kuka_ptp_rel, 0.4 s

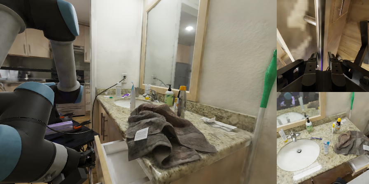R joints -301 -55 106 -101 -63 -25, 495 -11 -83, -25 68 -69, -36 -73 -59, 22. Camera 831 -197 234, -59 80 -13, 80 60 5

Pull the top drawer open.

PTP_REL {A1 -1.90, A2 -0.69, A3 0.34, A4 0.37, A5 -2.45, A6 -0.63}
GRIP(21.6)
